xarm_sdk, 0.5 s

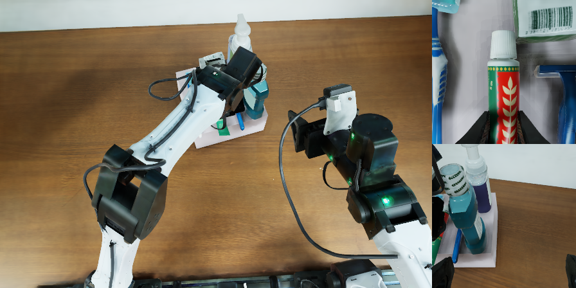R 329 -179 257, 87 22 -44, 24 -97 -1, 83. L 425 6 117, 39 7 -92, 23 -97 2, 19. Camera 22 29 899, 36 -2 -93, -5 -100 0
right.set_servo_cartesian([329.1, -179.1, 257.3, -178.9, -63.9, 13.1])
right.set_gripper_position(697)
left.set_servo_cartesian([424.9, 5.7, 117.5, 178.5, -23.5, 13.8])
left.set_gripper_position(159)

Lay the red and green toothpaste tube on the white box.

right.set_servo_cartesian([329.8, -181.0, 256.0, -179.6, -63.7, 13.4])
right.set_gripper_position(702)
left.set_servo_cartesian([425.7, 16.2, 112.1, 180.6, -24.0, 13.6])
left.set_gripper_position(0)
